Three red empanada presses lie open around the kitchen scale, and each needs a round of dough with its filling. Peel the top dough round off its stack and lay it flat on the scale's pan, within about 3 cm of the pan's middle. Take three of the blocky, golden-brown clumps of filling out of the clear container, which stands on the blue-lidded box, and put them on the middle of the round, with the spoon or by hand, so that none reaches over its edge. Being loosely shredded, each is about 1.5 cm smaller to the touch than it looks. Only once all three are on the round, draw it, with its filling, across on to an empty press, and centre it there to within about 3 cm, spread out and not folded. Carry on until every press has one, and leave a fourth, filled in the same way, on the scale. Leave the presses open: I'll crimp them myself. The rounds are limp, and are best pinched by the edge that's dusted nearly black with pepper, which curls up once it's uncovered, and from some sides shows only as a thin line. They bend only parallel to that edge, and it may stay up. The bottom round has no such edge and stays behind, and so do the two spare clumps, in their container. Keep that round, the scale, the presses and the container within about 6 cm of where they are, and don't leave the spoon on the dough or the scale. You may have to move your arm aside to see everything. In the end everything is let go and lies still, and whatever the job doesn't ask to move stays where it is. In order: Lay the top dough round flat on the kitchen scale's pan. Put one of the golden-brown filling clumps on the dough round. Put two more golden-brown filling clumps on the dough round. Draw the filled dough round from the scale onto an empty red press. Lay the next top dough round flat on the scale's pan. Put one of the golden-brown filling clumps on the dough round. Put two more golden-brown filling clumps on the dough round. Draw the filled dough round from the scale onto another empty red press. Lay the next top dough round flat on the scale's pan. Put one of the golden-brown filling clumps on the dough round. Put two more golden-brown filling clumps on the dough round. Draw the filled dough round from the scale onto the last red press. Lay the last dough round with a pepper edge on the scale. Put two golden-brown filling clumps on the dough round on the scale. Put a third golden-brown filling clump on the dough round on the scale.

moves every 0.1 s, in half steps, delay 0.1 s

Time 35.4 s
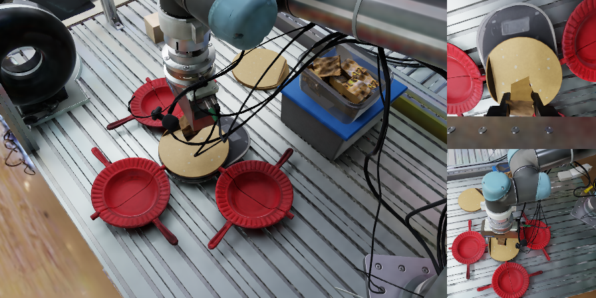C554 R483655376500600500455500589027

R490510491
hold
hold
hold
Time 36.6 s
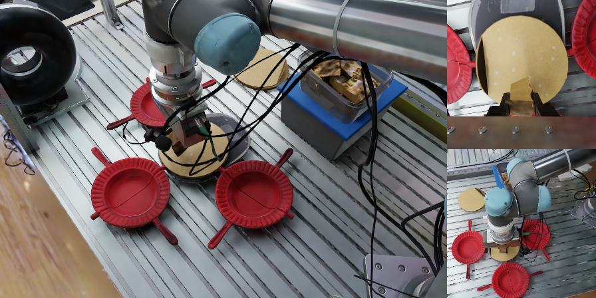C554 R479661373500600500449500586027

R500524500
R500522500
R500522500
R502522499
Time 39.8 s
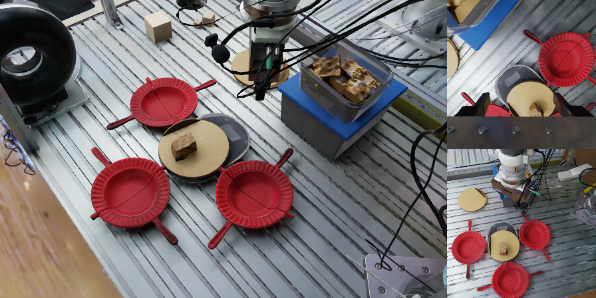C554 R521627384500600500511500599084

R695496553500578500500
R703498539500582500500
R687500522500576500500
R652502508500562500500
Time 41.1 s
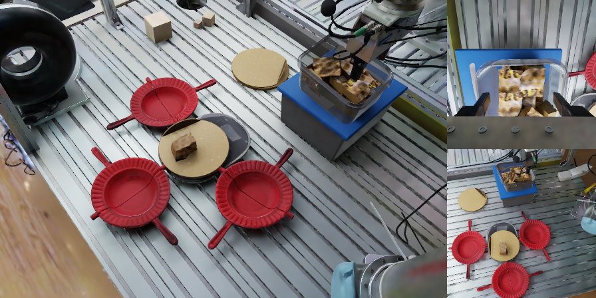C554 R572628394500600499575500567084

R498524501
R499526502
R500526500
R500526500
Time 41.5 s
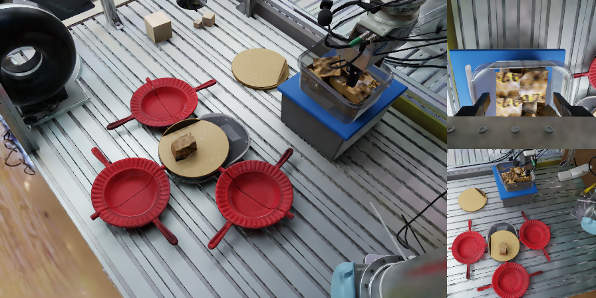C554 R572633394500600500575500567084

R500528500
R500524500
R500526500
R500528500
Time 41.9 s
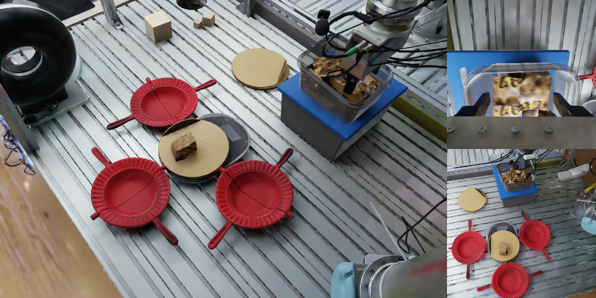C554 R572637394500600500575500567084

R500524500
R499514502
R499512502
R500510500500498500460
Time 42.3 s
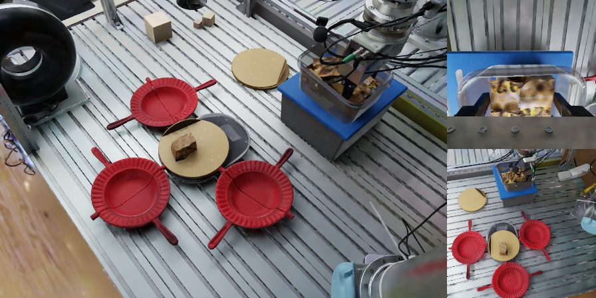C554 R572641394500600500575500567084

R498506499500498500460
R500500500500500500460
R500500500502500501460
R500500500500500500460
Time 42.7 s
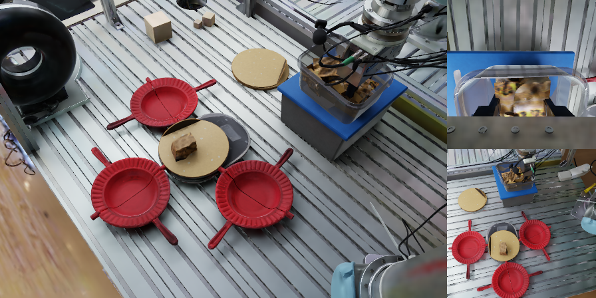C554 R572642394500600500574500567050

R500500500500500500460
R500500500500500500460
R500500500502500501460
R500460500
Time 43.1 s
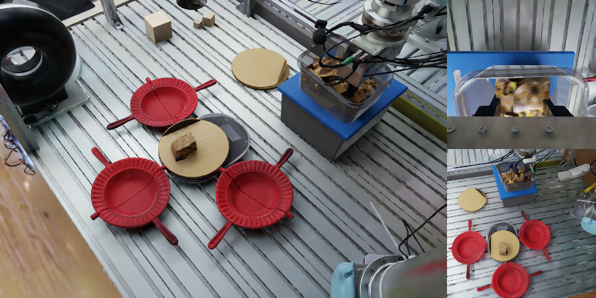C554 R571642394500600500574500567049

R500422500
R478394498500490500490
R455398491500480500490
R425406487500466500490
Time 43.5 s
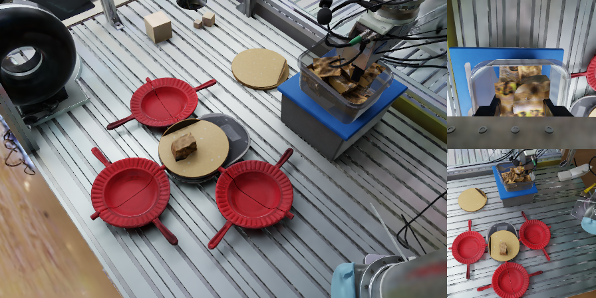C554 R569628394500600500572500570049

R411414483500462500490
R403420483500458500490
R403418483500458500490
R441450489500472500490
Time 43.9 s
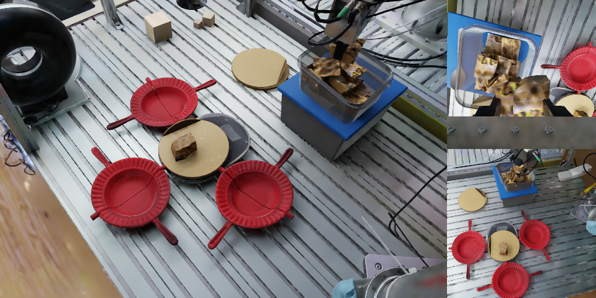C554 R553612391500600500553500585049

R474480495500488500490
hold
hold
hold
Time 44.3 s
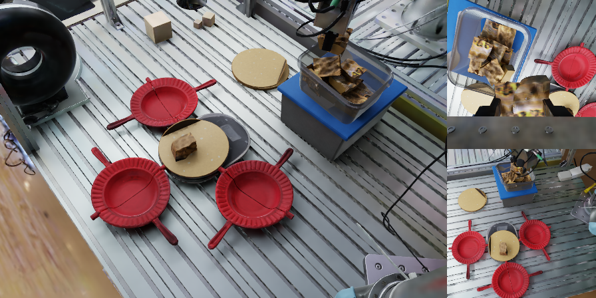C554 R548608390500600500545500589048

R484512506500492500490
R442546515500472500490
R384594521500442500490
R330638512500418500490
R298666488500404500490
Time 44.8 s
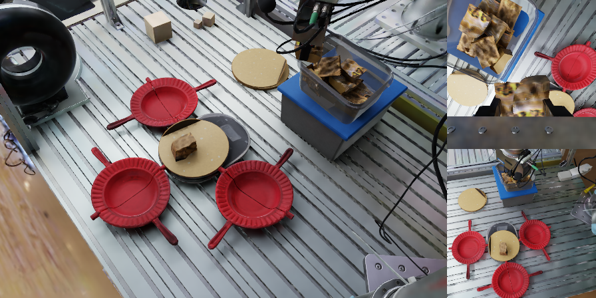C554 R534619392500600500524500597048

R290676457501400498490
R309670433499406498490
R349642426498422499490
R404594442498450499490
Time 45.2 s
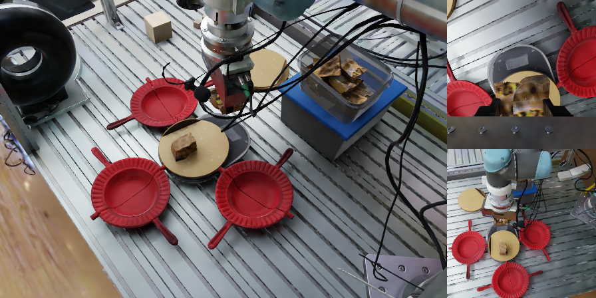C554 R498649384500600500464500593048

R457542469500478500490
R490510493
hold
hold
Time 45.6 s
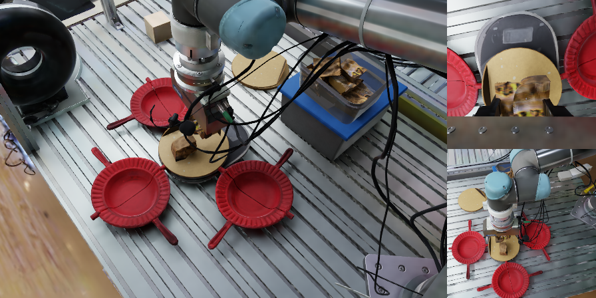C554 R489658379500600500450500586048

hold
R500514500
R500526500
R500524500
R500522500
R500526500
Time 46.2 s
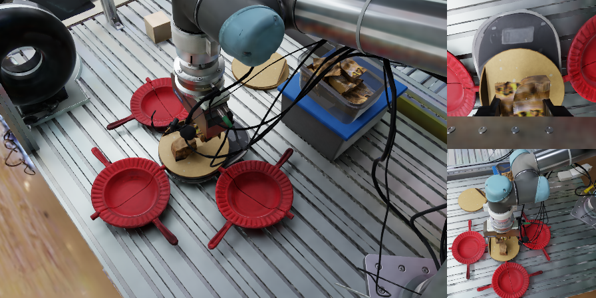C554 R489661379500600500450500586048

R500524500
R500522500
R500522500
R501522498
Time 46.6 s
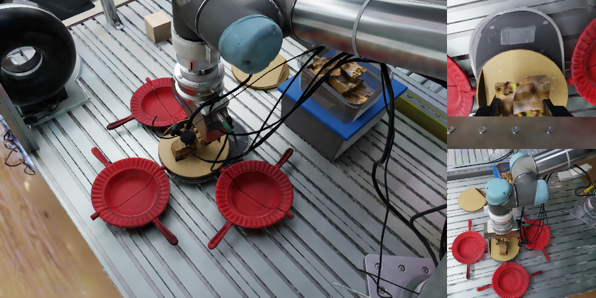C554 R489665379500600500450500586048

R501516498
R500508500500500500515
R500506500500500500515
R500502500500500500512
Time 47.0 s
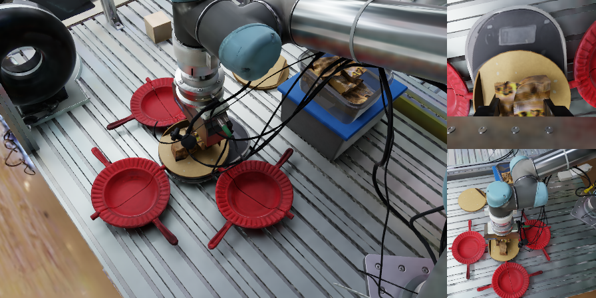C554 R489667379500600500450500586055

hold
hold
hold
hold
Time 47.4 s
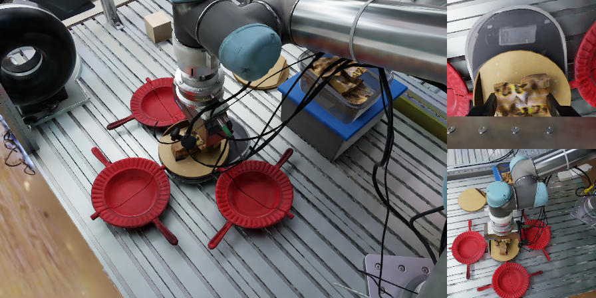C554 R489667379500600500450500586062

R497472503
R492442506
R469422529500500500468
R450426546500500500468
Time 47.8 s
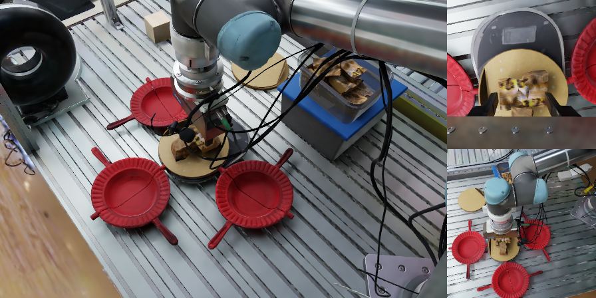C554 R488661380500600500450501586056

R461456537500500500481
R484484514
hold
hold
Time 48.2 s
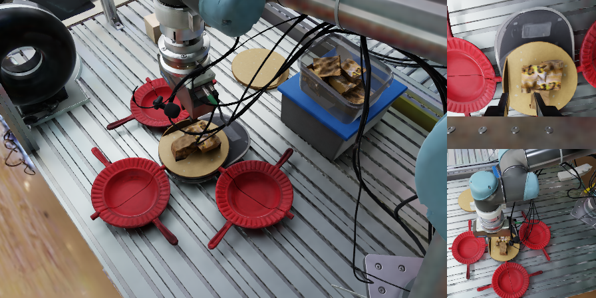C554 R483654385501600499450501586031

hold
R492506506
R486514513
R485516515
R485518515
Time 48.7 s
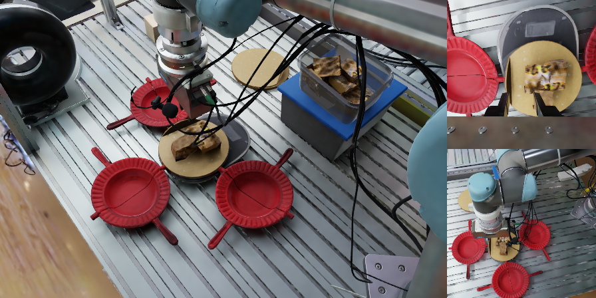C554 R481656387500600500450501586031

R485518515
R485518515
R488520511
R489524509
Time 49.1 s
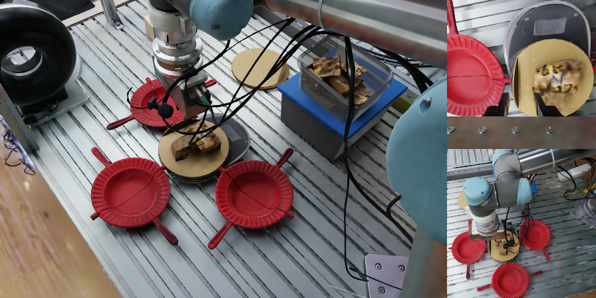C554 R479659389500600500450501586031

R491522508
R495526505
R498530501
R500528500
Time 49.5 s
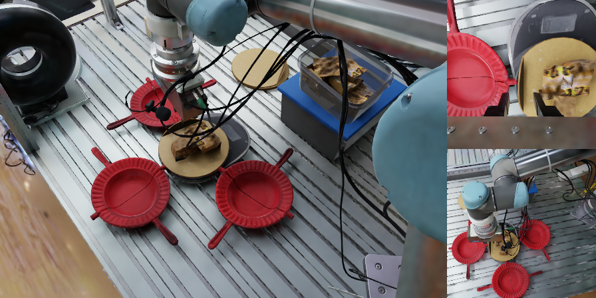C554 R478663391500600500450500586031

R500528500
R500530500
R501528498
R501518498
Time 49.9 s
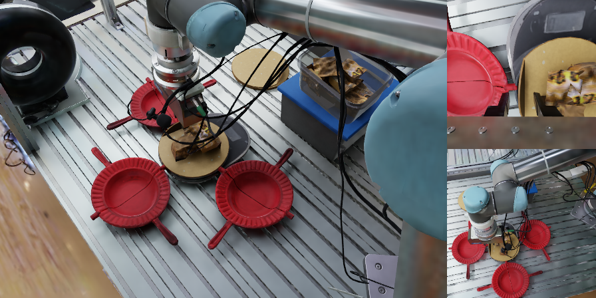C554 R477668391500600500450500586031

R501514498
R500510500500500500468
R501506498500500500468
R500502500500500500483
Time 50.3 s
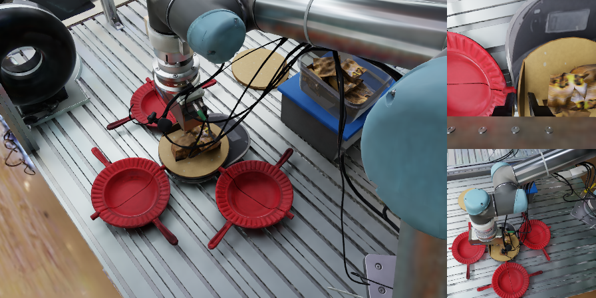C554 R477670391500600500450500586009

hold
hold
hold
R495498509
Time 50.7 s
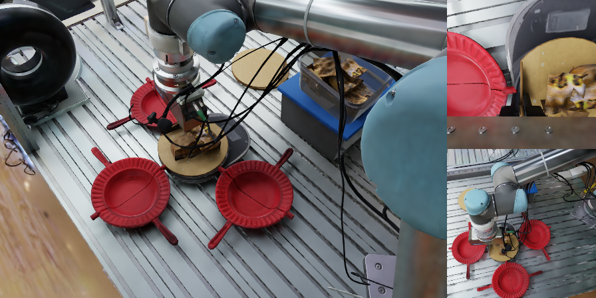C554 R477671391500600500450500586002

R491494518
R488492521
R489492524
R489492526
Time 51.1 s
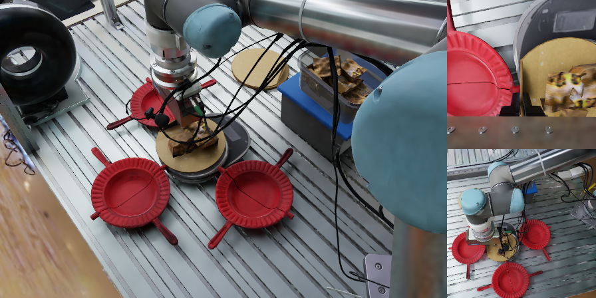C554 R476670393500600500450500586002

R489492524
R489494526
R488496528
R489496526
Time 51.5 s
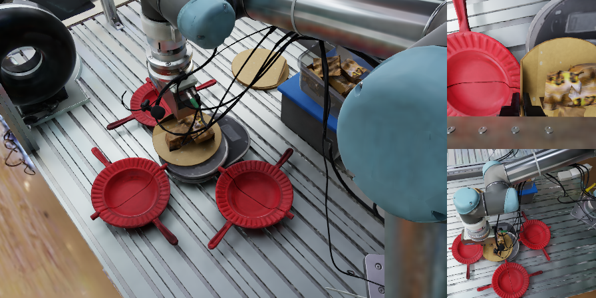C554 R473669398500600500450500586002

R489498524500502500498
R489498526
R489500526
R489498526
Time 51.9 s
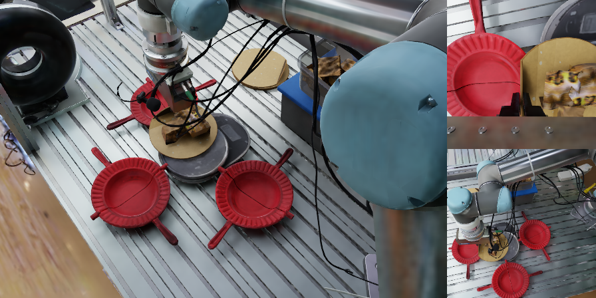C554 R471669402500600500450500587002

R488498528
R489498524
R489500524500502500498
R489500526
